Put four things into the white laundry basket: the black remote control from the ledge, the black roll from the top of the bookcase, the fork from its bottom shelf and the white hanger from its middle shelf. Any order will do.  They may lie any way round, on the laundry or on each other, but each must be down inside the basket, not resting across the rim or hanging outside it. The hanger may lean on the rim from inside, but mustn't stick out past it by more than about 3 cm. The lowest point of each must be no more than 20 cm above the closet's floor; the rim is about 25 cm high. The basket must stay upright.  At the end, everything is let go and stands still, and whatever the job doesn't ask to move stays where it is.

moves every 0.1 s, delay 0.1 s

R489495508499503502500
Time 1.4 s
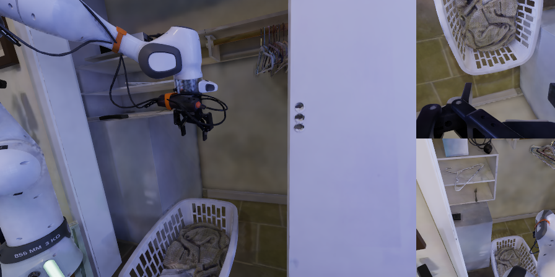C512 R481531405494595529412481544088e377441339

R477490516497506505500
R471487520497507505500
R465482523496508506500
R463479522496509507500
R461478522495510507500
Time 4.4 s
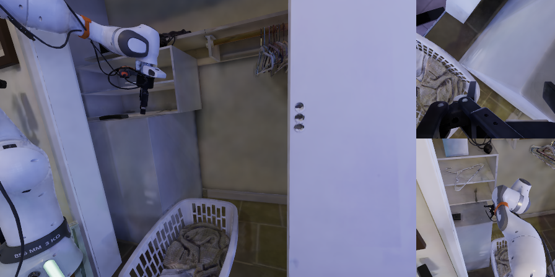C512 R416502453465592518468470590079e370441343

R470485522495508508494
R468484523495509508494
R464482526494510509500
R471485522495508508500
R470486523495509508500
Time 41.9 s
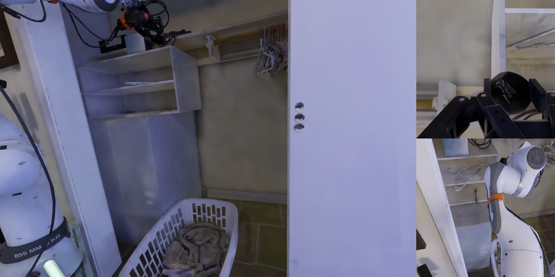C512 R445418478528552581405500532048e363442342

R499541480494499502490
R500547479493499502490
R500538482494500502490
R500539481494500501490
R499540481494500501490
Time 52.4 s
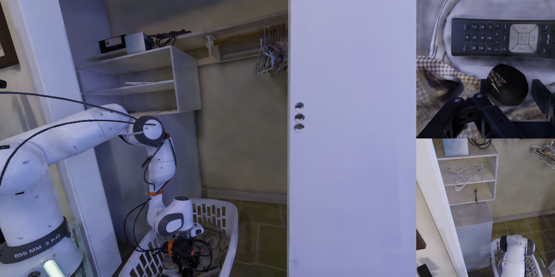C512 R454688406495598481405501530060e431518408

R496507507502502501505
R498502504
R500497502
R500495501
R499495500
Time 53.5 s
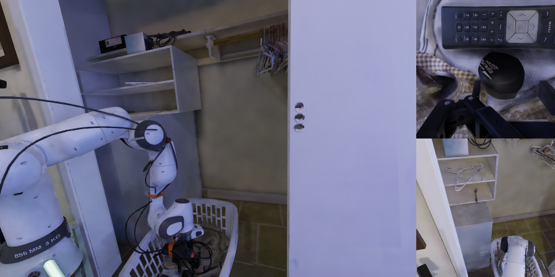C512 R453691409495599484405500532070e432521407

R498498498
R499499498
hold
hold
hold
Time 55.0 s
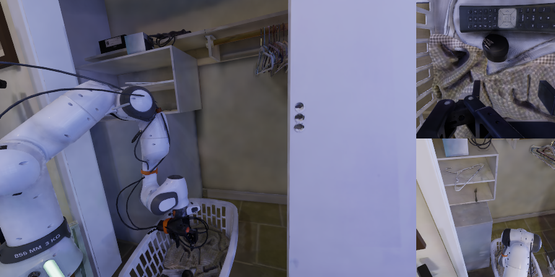C512 R455661413500600492406502533070e428493402

R504411511509499495500
R505412512509499495495
R505413513509498496495
R505413514509498496495
R506413515509498496500
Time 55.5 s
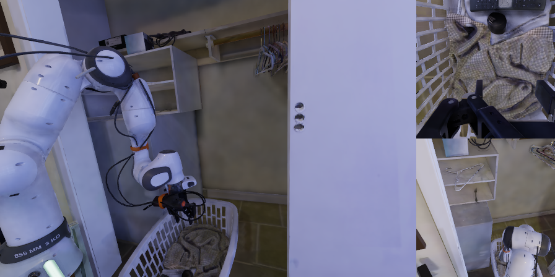C512 R457628419506600504406505535064e417465387

R505413516508498496500
R504413518508499495500
R503414521509499495500
R501414523509499495500
R499416526509499495494
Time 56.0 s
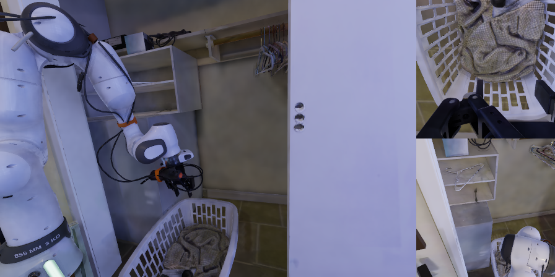C512 R460598426511598514407506535063e399448370

R498417528509499495494
R496418530510500496494
R494419533510500496500
R492420538511500496500
R491420543511500497500
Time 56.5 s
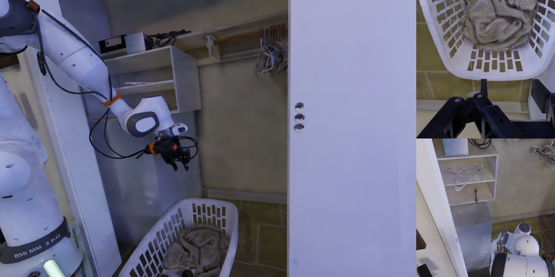C512 R459569435517596523407508536055e380441356

R489421547511501497500
R488422550511501498500
R486424552512501498494
R485426554512501498494
R483428556511501499495
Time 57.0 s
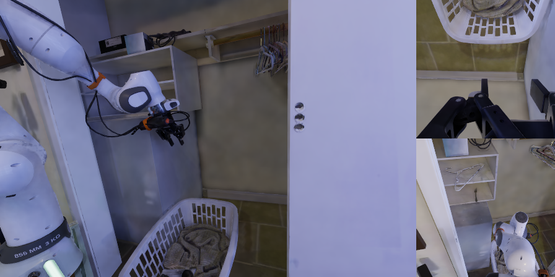C512 R455542448522592533408509537051e367441347

R482430558511501499500
R480431560511501500500
R479433561511501500500
R478435563511500500500
R477436564511500500500
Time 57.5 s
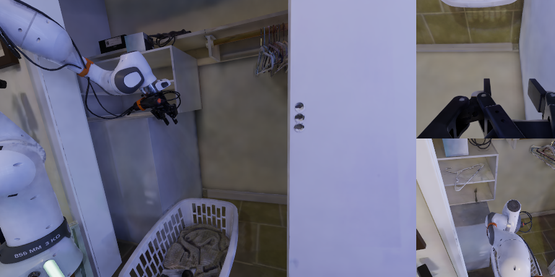C512 R448518466526586543409508540048e362442344

R475440567511500500494
R473444571510500500494
R475457568509500500494
R478468565508500501500
R481475561508500501500
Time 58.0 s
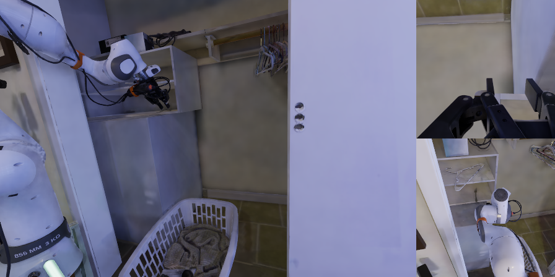C512 R437498485529580552409506541041e362441347

R489481550507500501500
R489484551508500501500
R487486554509500500500
R483487559510500500500
R485489552509499501500
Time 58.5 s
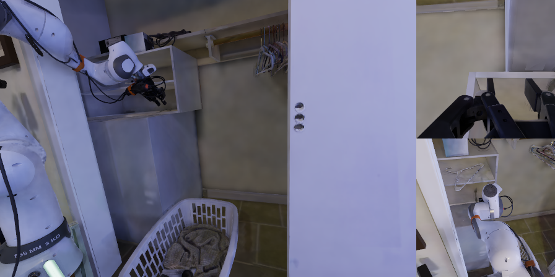C512 R431494497530578555410505542041e365441353

R484492552509499501500
R486493550509499501500
R485494549509499501500
R485494546508499502500
R491493537507499503500
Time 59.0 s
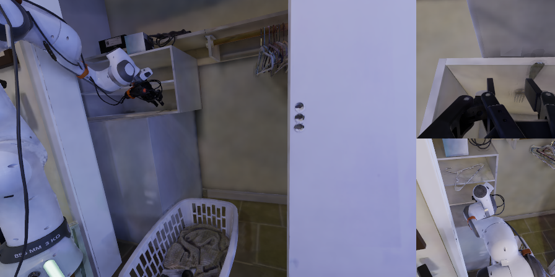C512 R424495511533573559410506543041e370441360

R493492534507499503500
R494492531507499503500
R493493530507498503500
R492494529507498503500
R493493528506498503500
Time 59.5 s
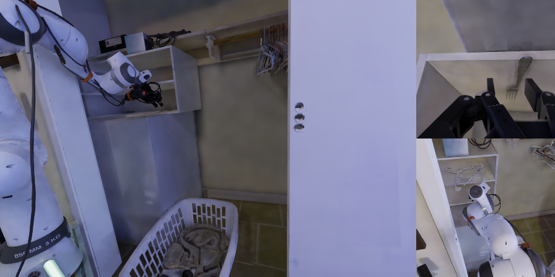C512 R421496517533572561410504544041e374442364

R494493527506498502500
R494493526506498502500
R493493526506498503500
R494493523506498503500
R496492521505498503500
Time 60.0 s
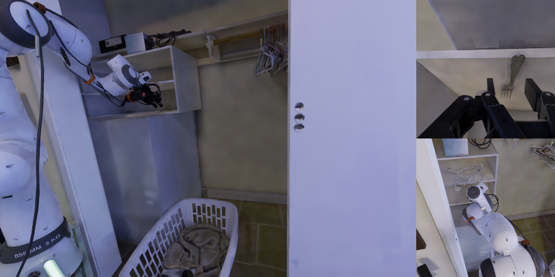C512 R419497520534571562410505544041e376442366

R497491518505498503500
R497491517505498503500
R497491517505498503500
R497491516505498503500
R498493514504499503500
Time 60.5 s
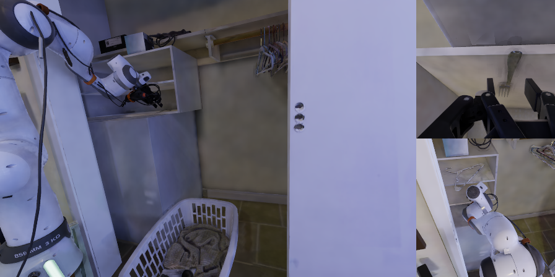C512 R419496522533570563410503543041e377443367

R499496510503499502500
R499498506
R500500502
hold
hold
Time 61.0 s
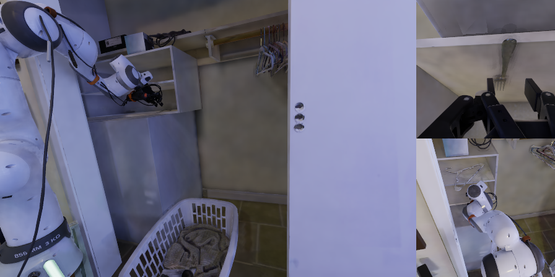C512 R419494525531568566409500542041e379443369

R499499498
R500499498
R500500498
R500500498
R500500498
R500500498
R500500498
R500500498
R500500498
R500500498
R500500498
R500501498
R501501498
R501502498
R501502498
R501501498
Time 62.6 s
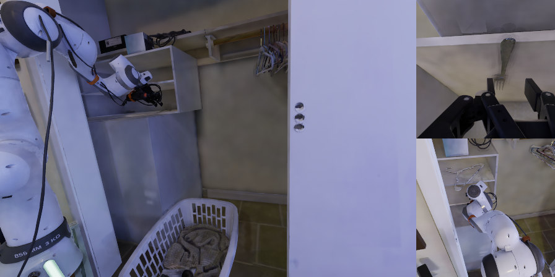C512 R418494525531568566409500542041e379443368

hold
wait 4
R502505506
R504510512500501500500
R506514518501502500500
R508518524
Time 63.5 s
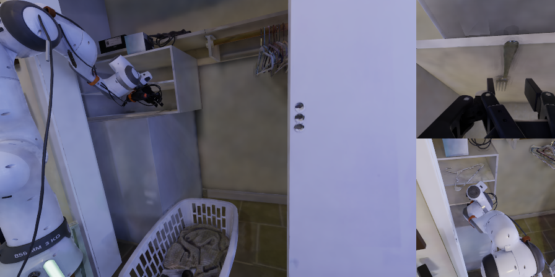C512 R419495525533568566410501544041e380443369

R507517527
R506515528
R504511526
R502508523
R500506519
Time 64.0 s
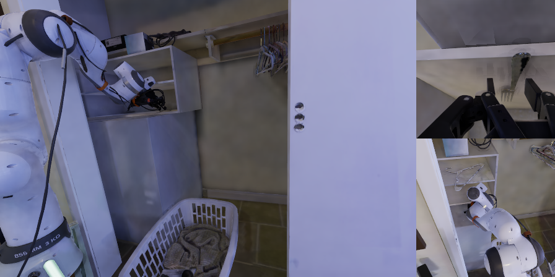C512 R422501529534568565411502545041e385445373

R498506515
R497505513
R497505512
R497504512501499501460
R498504512501499501460
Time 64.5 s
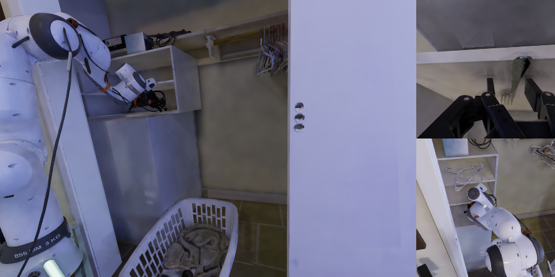C512 R423503531534568565411501546039e387446375

R498504511501498501463
R498505511501498501473
R499505511500498501483
R498505510500498501491
R498505510500498501492
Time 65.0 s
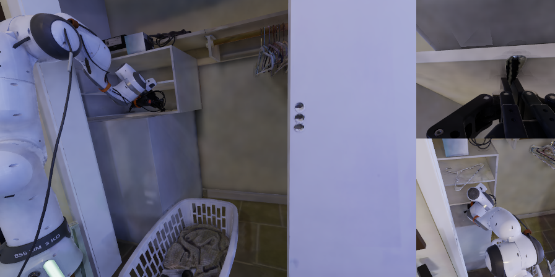C512 R423503531534568565411501546008e387446375

R498505508500499501492
R499505505
R499505502
R499505500
R499505498
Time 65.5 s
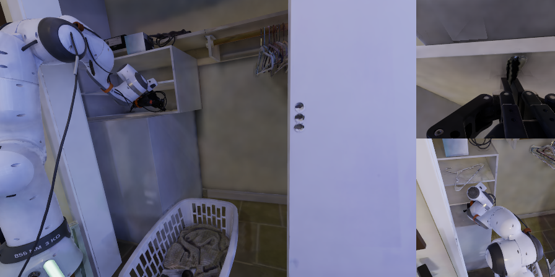C512 R423503534533567566410500545008e389447377

R499500498
R499496498
R499489495
R500483493
R502474486
R504465479
R504466479
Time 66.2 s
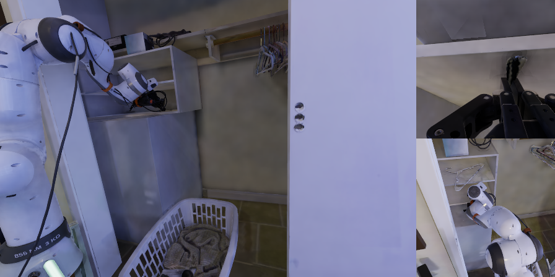C512 R423502534531568566410498544008e388447377

R504472481499501497492
R501481484499501497492
R500487486
R500490487
R501489487
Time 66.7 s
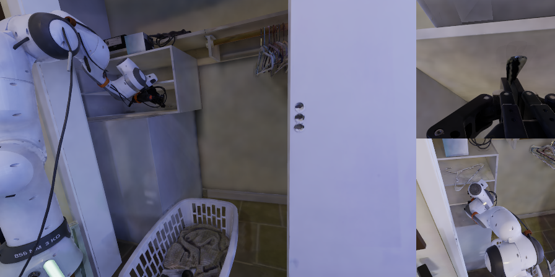C512 R423497532531568567410498544008e386446375

R501489488
R500492490
R499496494
R500499498
hold
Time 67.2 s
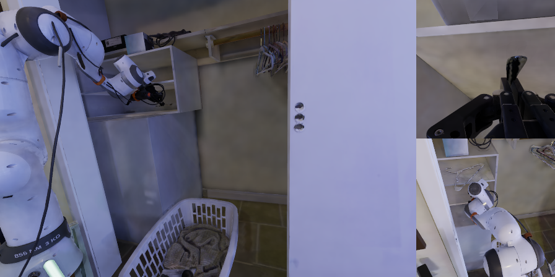C512 R423494528533568566410500545008e383444372

R501501502
R501501503
R500500503
R500500504
R500500504
R500500504
R500500504
R499499504
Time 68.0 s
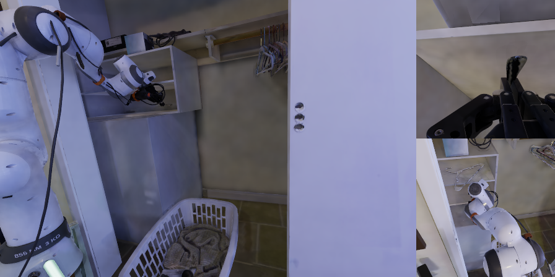C512 R424494528533568565411501545008e383444371

R499499503
R499498503
R499498503
R499498503
R499499502
hold
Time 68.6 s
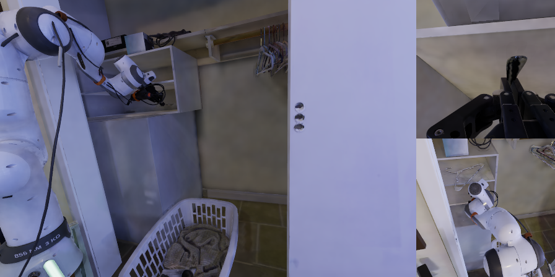C512 R424494529533568566411500545008e383444372

hold
hold
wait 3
R503498485499503501492
R505496470498506502492
R506495462497507503492
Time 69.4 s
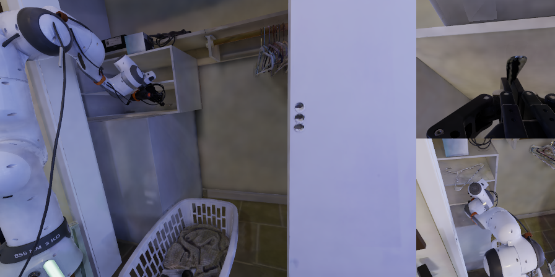C512 R423494529532568566411499545008e383444371

R508495449496509502492
R509496440495511502492
R510496434494512502492
R508498443494510502492
R507500442494510502492
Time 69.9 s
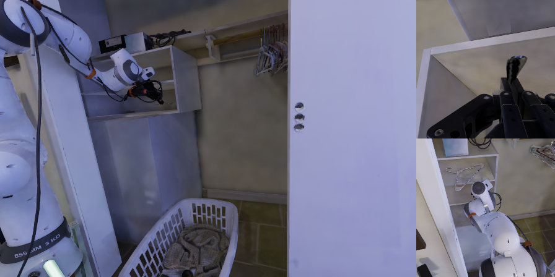C512 R426491516533572561415495552008e375442364

R507503441494510503492
R507505438494511504492
R506504447495510503492
R506506446495510503492
R506509444495510504492
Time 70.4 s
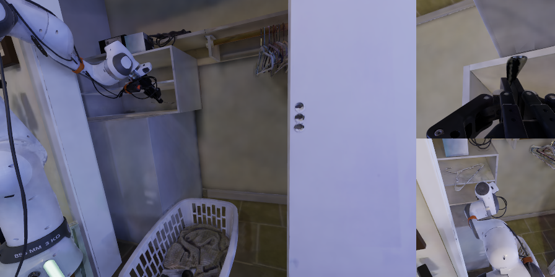C512 R429490501536576554421494561008e365441354

R508512440494511505492
R506510449495509504492
R507513450495510504492
R507517449495510505492
R509521446495512506492
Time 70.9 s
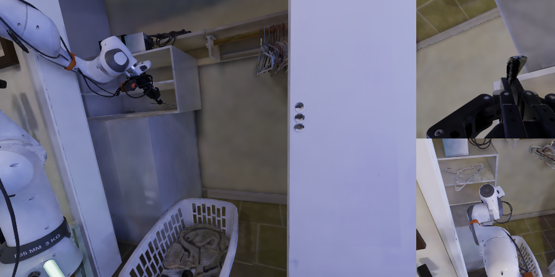C512 R432493486538580546428494570008e359442347

R507518454496510505492
R508521455496510505492
R509525455496511505492
R511530452496512506492
R509525459497511505492
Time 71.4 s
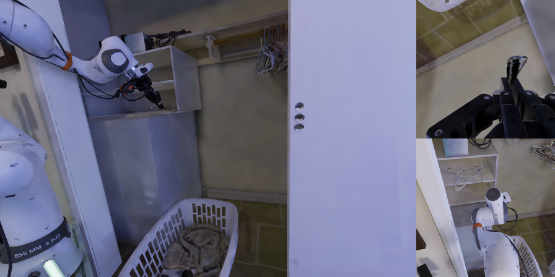C512 R437500473537585538436494576008e355443343

R510527460497512504492
R511529460496512504492
R513534458496513505492
R511528464496511504492
R512529464497511504492
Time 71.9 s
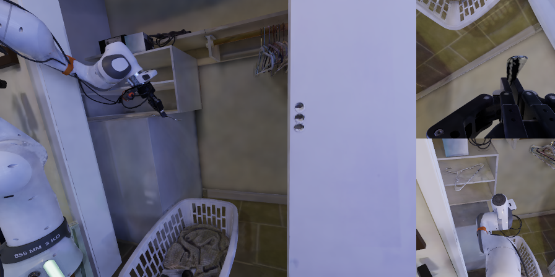C512 R441510462536588531444494583008e354444342

R513531464497512505492
R515535462497513505492
R512528468497511504492
R512530470498511504492
R513533472498512504492
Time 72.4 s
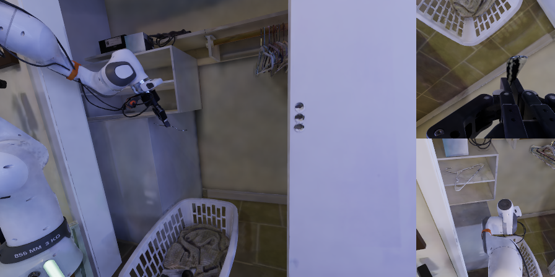C512 R446521452534591523454495588008e354443342

R516538471498513505492
R514532476498511503492
R516534478498511503492
R517536478498511503492
R518540476498512504492
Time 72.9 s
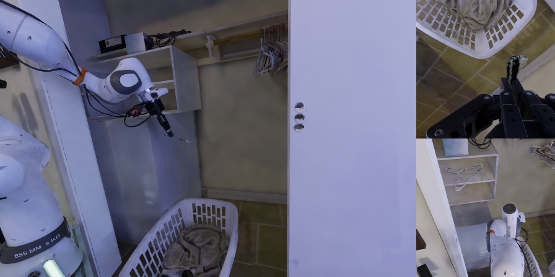C512 R451533444530594517464495593008e356443345

R516533479498510503492
R516535480498510503492
R517537481498511503492
R519541480497512503492
R516535483497511502492
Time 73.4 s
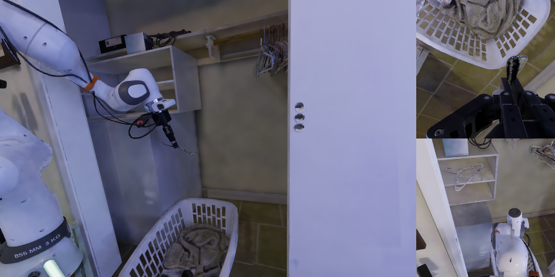C512 R456546438526596512474495596008e362441350

R516537485498511503492
R516539486498511503492
R517543486498512503492
R514536488498510502492
R513538491498510503492
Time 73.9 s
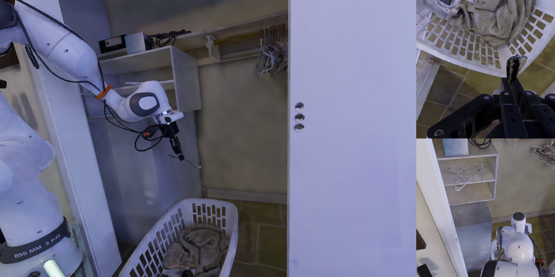C512 R462560432523597507485496599008e373441356

R514540493498511503492
R517543494498512504492
R515535496499510503492
R516537499499510504492
R516539500499510504492
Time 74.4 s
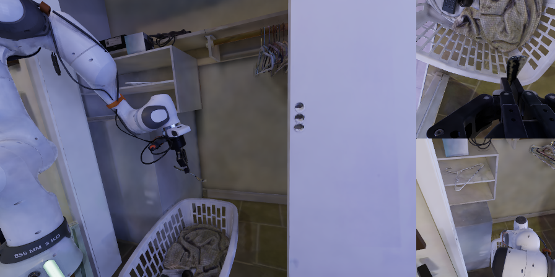C512 R466574429518598503496498600008e386443361

R518544501499511504492
R515537500500510503492
R516539501500510503492
R517541502500510503492
R518544504500511503492
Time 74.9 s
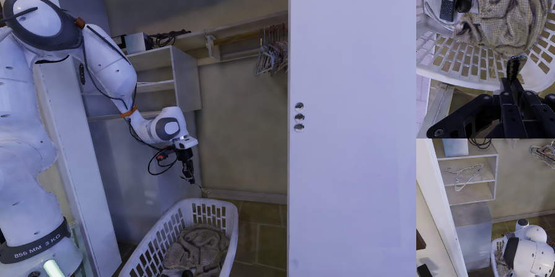C512 R471588430514599501506499600008e402447366

R515537504500509503492
R513539506499509503492
R513541507499509503492
R514544508499510502492
R512537507500508502492
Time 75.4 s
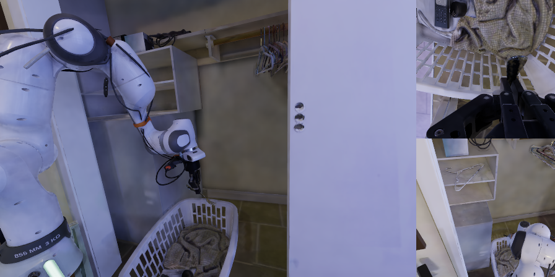C512 R476602431509600500516499599008e415455371

R511540506500508502492
R511542505499508501492
R512546505499508501492
R509538504499506501492
R508540504499506501492
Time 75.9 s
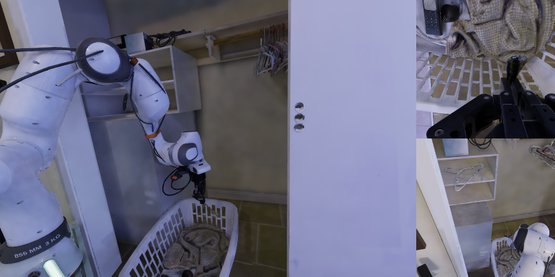C512 R479617433505600499524499597008e425465377

R508542503499506500492
R508546503499506500492
R506539503499505500492
R506541503499504500492
R506542502499504500492
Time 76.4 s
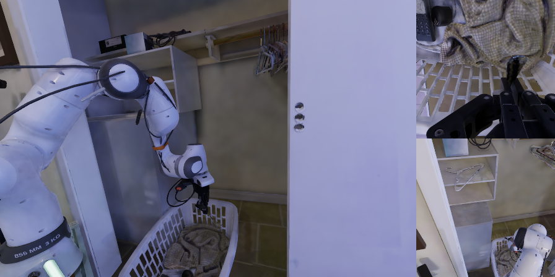C512 R481631434504600499528500596008e432475383

R506546501499504500492
R505538501499504500492
R504541501500504500492
R503543501500503499492
R503547501500503499492
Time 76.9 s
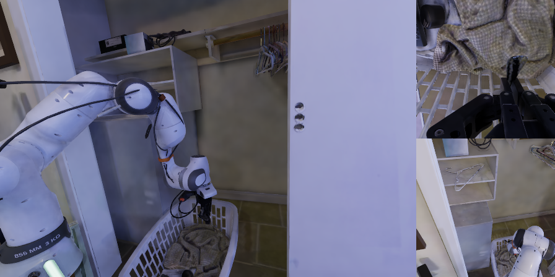C512 R483647435502600499529500596008e437489388

R502539501499503499492
R501541501499503500492
R501542501499503500492
R501546501499503499492
R501537500500503499492
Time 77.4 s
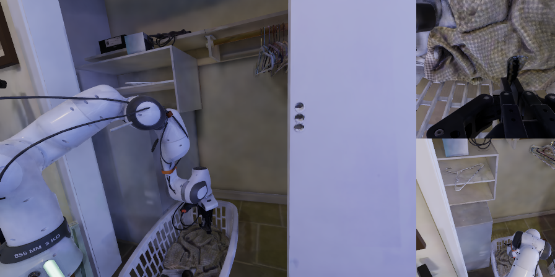C512 R482662435502600499529500596008e440501392

R496535502500503499492
R493530503500503499492
R492526503499503499492
R492523503499503499492
R495516502499503499492
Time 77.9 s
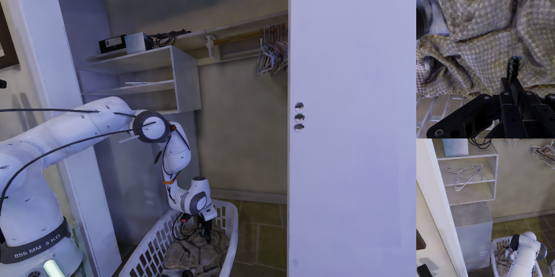C512 R481673436503600500529500596008e440512396

R495514501499503500492
R494513500499503500492
R492514499499503500492
R491515499499503500492
R490516499499503500492
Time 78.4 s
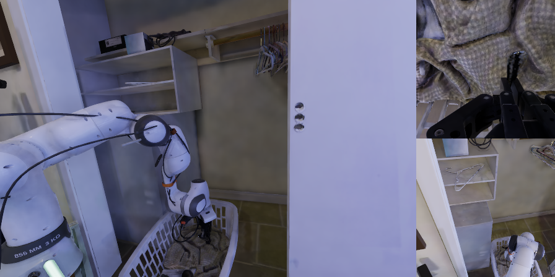C512 R480677437504600499529500596008e440515398

R490516499499503501492
R491515498499503501492
R492512497499503501492
R493509497499503500492
R494507497499503500522
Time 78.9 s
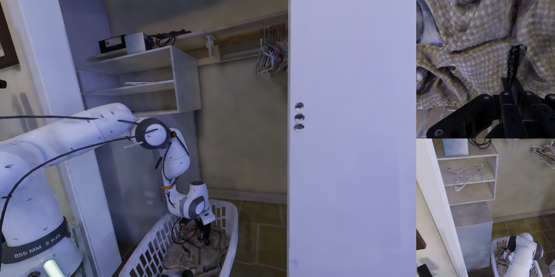C512 R478680438503600499529500596008e439518399

R494506497499503500522
R495505497499504500521
R497504497500504500511
R499501497
R500500498
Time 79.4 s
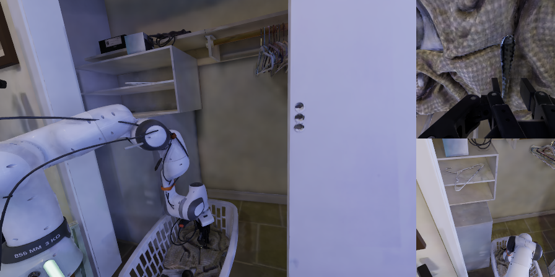C512 R477682437503600499531500595030e438519399

hold
hold
hold
hold
hold
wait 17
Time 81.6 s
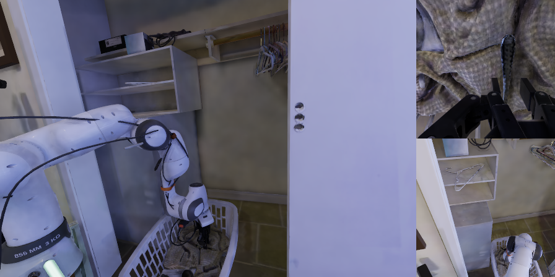C512 R477682437503600499532500595030e438518399

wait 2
R499482500500498500500
R499463500500496499500
R498441500500494499500
R497425498500493499500
R494416496501492499500
R491413493500492499500
